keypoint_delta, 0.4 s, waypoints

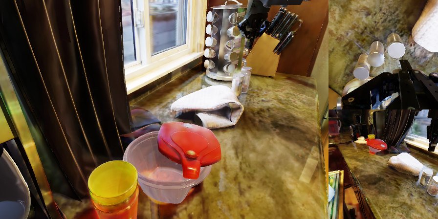R 313 155 783, -2 99 10, -95 1 -31, 2. Camera 371, -1 47 88, 100 1 0

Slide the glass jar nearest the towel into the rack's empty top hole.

R489538541562501449445498451
